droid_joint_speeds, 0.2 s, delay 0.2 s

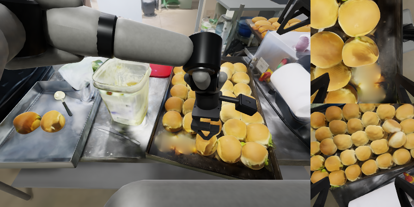R joints -68 70 -33 -102 19 52 -87, 523 -293 348, 21 36 -91, 87 -50 0, 89. L joints -84 25 -81 -119 37 53 -41, 341 -95 128, -8 -24 -97, -94 34 -1, 89. Torso joints 709. Base. Camera 65 61 500, 70 0 -71, 0 -100 0

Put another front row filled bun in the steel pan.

[0.00, 0.00, 0.00, 0.00, 0.00, 0.00, 0.00, 0.01, 0.02, -0.11, 0.03, 0.07, 0.00, 0.04, 0.00, 0.00, 0.000, 0.000, 0.000, 0.00]
